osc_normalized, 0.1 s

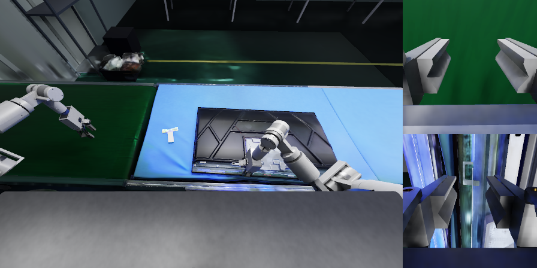R 333 -246 61, -1 0 -100, 100 -6 -1, 30. L 568 702 85, 0 0 -100, -98 -22 0, 46. Base. Camera 108 -1 841, 51 0 -86, 0 -100 0

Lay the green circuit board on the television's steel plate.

[0.058, -0.008, 0.096, 0.012, 0.001, -0.070, 0.23, 0.000, 0.000, 0.000, 0.000, 0.000, 0.000, -0.22, 0.000, 0.000, 0.000]
